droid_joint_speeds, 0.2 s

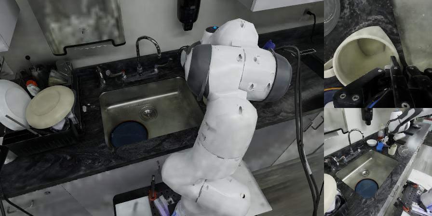R joints -44 11 19 -123 -8 137 -3, 519 -245 101, 4 -5 -100, 31 95 -4, 6. Camera -179 170 868, 62 -17 -76, -26 -97 0

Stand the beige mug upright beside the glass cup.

[-0.01, -0.02, 0.01, -0.02, 0.04, 0.02, -0.03, 0.99]
